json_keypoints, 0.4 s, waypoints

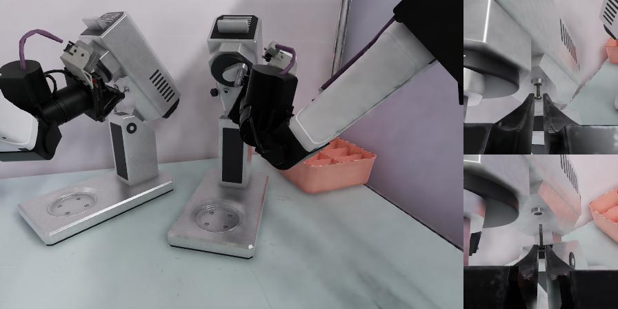R 494 -148 254, 95 -28 15, -20 -90 -39, 7. L 592 124 269, 65 -71 27, -62 -70 -36, 7. Camera -114 55 399, 89 -25 -38, -27 -96 2
{"right": {"points": [380.6, -113.6, 235.4, 497.0, -135.5, 258.9, 491.5, -159.5, 248.5]}, "left": {"points": [513.7, 208.9, 236.7, 583.8, 114.6, 264.3, 600.2, 133.3, 273.8]}}

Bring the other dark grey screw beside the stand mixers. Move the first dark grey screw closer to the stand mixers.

{"right": {"points": [387.3, -121.4, 240.6, 503.2, -145.3, 262.9, 499.3, -163.3, 255.1]}, "left": {"points": [504.1, 192.8, 228.3, 584.5, 110.8, 264.4, 592.1, 125.5, 275.5]}}
